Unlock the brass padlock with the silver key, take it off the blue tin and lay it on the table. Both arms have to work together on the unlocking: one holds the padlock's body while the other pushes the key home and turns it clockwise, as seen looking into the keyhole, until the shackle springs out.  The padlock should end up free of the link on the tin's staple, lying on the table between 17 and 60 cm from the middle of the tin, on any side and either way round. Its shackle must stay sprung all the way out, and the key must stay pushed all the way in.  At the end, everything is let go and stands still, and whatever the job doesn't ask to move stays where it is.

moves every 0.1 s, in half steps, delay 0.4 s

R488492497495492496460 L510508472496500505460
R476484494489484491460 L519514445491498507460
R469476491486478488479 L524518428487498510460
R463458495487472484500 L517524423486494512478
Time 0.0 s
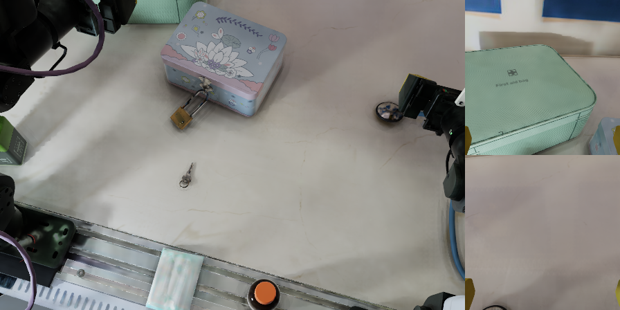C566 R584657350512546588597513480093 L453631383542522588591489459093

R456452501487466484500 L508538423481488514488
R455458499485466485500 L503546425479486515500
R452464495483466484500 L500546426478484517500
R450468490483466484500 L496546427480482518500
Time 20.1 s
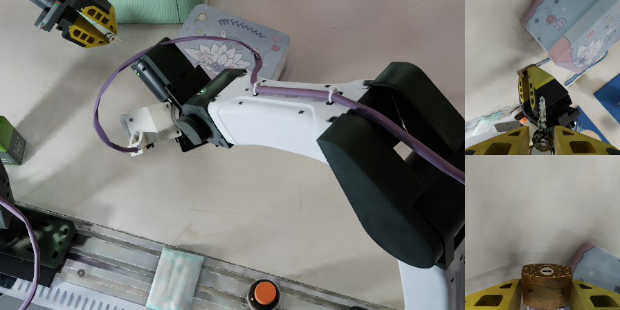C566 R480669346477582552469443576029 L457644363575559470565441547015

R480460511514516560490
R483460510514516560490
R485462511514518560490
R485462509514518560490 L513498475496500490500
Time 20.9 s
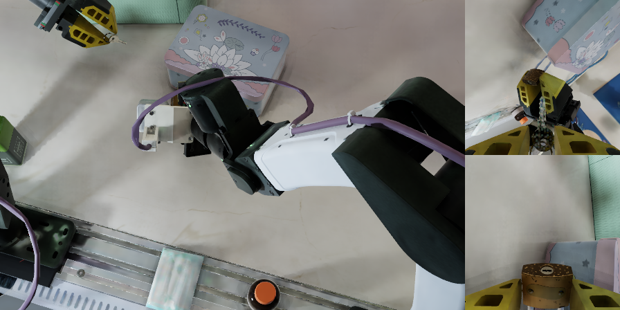C566 R480665348454557568508426567029 L457644363575559470565441547015

R486466514514512545490 L543486479502494470500
R488468512511512541490 L542490487503494473500
R491470511512512540490 L541492485502496475500
R494472510511512535490 L537492489501494477500
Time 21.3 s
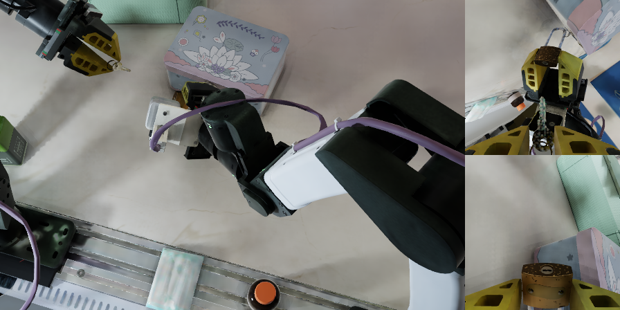C566 R480663348447541574529426561029 L459645351578552465562442553015

R494474510509510530490 L530490500502494479500
R494476510506508522490 L527494509502494484500
R496478509506508518490 L526496515504494486500
R494478508505506515490 L526500515503496488500
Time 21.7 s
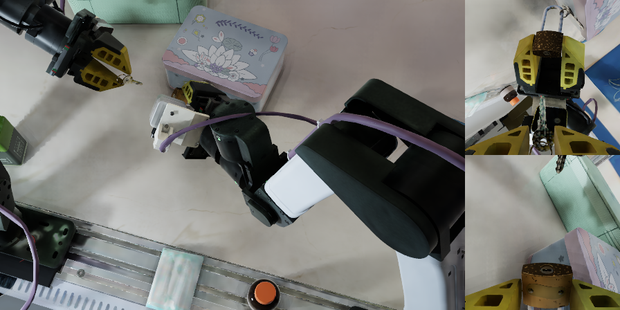C566 R480661348444528578543430556029 L464645345582544464557438554015

R494478508505506515490 L524504514502496490500
R494480508504506512490 L524504516502496490500
R494480508505504509490 L522504514500496489500
R493482506506504507490 L519500512500496489500
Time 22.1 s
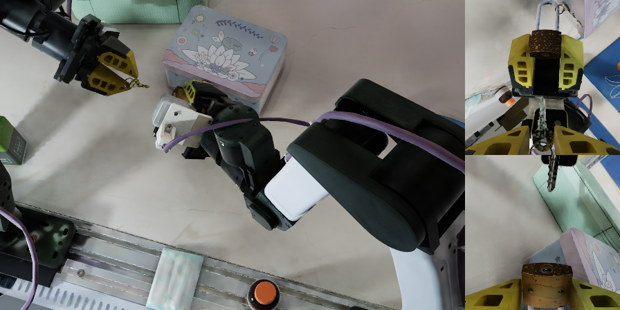C566 R480661348444525579547431555029 L466646344584541465554436554015

R493482506505502504490 L515498511498496488500
R493484506 L513498510498496490500
R491484505 L514496508498498490500
R492486503 L512496507498498490500
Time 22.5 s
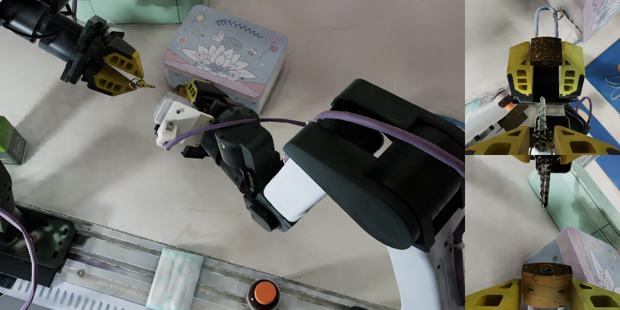C566 R480660349445523581552433554029 L468647345584542466554435553015

R494488504 L510498506497498492500
R497492501 L508500506498498495500
R497494501 L505502504
R498494499
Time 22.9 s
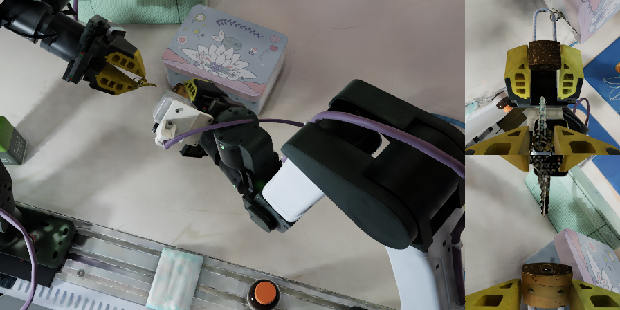C566 R480660349446521581553433553029 L468647345585541467552434554015

R498496499
R500496500
hold
hold
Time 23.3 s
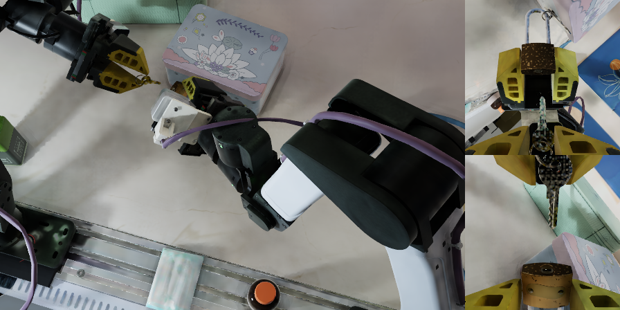C566 R480659350446521582553433552029 L470647346587538468550432554015

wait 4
L505504493497504501500
L509506489496506500500
L509506489496506500500
L509506495
L510508502
L511510505
L513512505
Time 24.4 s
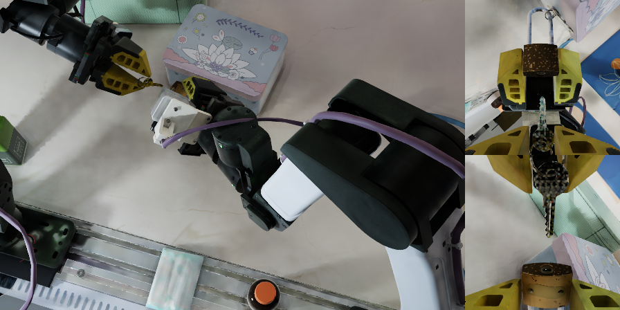C566 R480659350446521582553433552029 L470647345586537466550433555015

L510510506
L507506505
L506502502
hold
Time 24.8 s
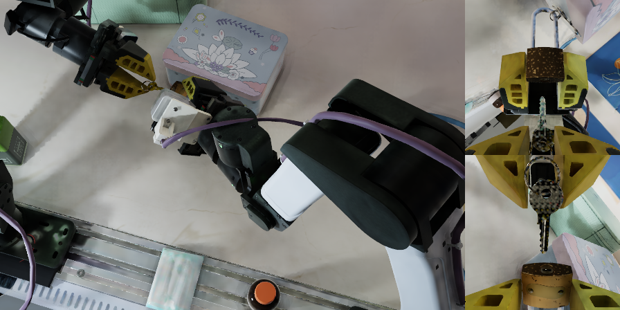C566 R480659350446521582553433552029 L472649345585537464552434555015

hold
hold
hold
hold
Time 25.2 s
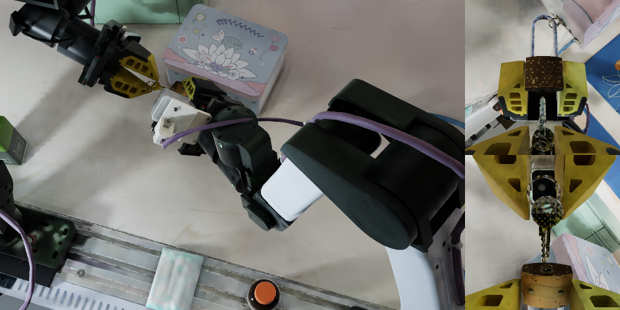C566 R480659350446521582553433552029 L473650346585538464552434554015

hold
hold
hold
hold
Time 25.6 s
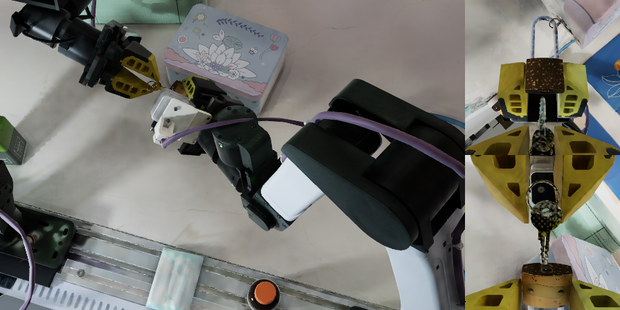C566 R480659350446520582553433552029 L473650346586537464552434555015

L501500503502500496500
L503502503500498494500
L505504504
L505508504
L507510505
L508514506
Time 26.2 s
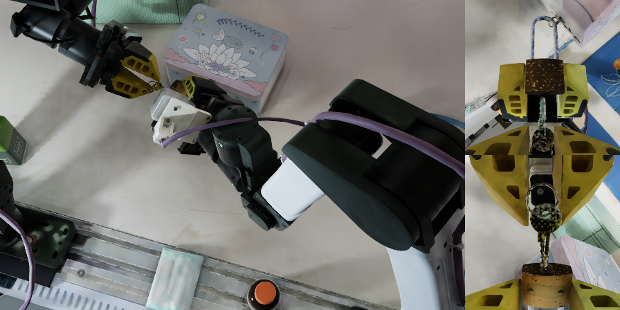C566 R480658350446520582553433552029 L473650346586536464551434555015

L507512503
L505510504
L503508503
R496498498 L503508503
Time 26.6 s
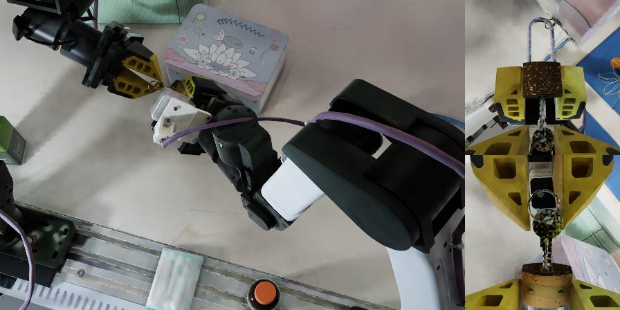C566 R480658350446520582553433552029 L474650346587534465549432555015

R496498498 L503508503
R496498498 L503508503
R496498498 L501508503
R494496498 L501506503
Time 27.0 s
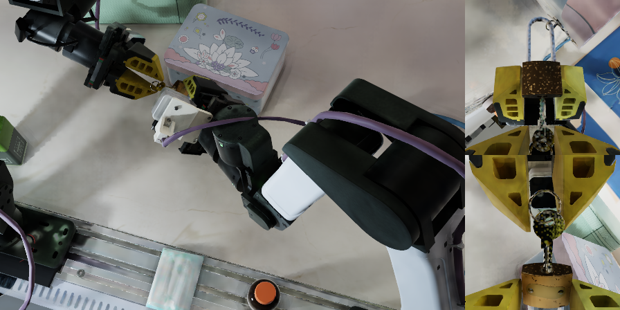C566 R480659350447521582553433552029 L475651346587534465548433556015

R494496498 L499506502
R494494498 L499504502
R494494498
R494494498 L499504502
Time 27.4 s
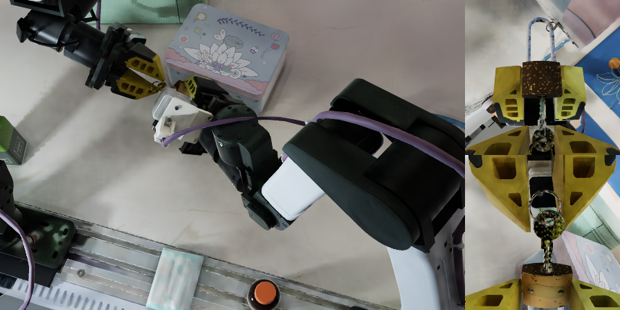C566 R480659350447521582553433552029 L475651346587534465548433556015

R494494498
R494494498
R494494498
R494496498 L497502503503504503500
R494496498 L493502506502508505500
R494494498 L495502507502506505500
R494492498 L497502507502506505500
R494492498 L498502506505504504500
R494492498 L500504506505504504500
R494492498 L498504506505504504500
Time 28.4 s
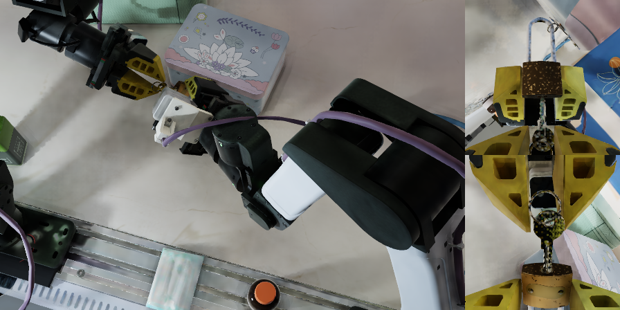C566 R481660350447522582553433552029 L475652346587533464549433556015

R494492498 L498504506507504505500
R494492498 L498504506507502505500
R494492498 L498504506507502505500
R494492498 L498504506505502504500
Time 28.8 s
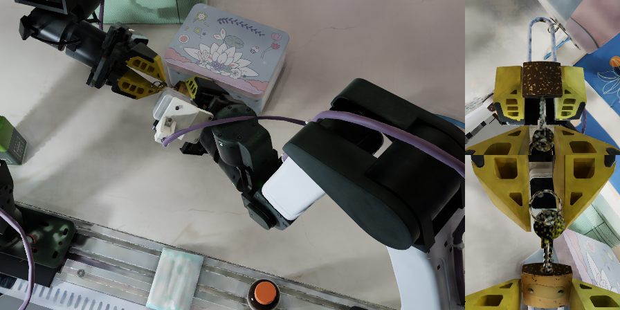C566 R481660350448522582553433552029 L475652346587533463549433556015

R494492498 L498504506505502504500
R494492498 L498502506505502504500
R494492498 L498504506505502504500
R496494498 L498504506
R496494498 L498504506
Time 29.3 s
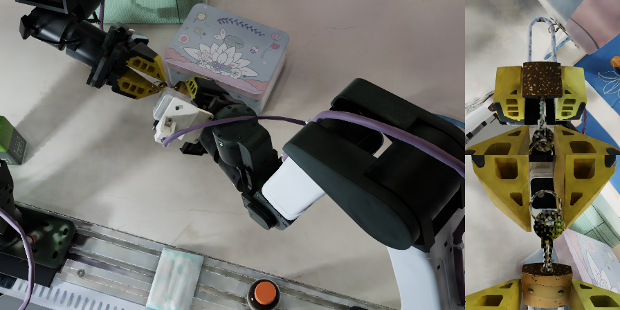C566 R481660350448522582553433552029 L475652346587533463550434556015

R496494498 L498504506
R496496498 L498504504
R496496498 L498504504
R496496498 L498506506
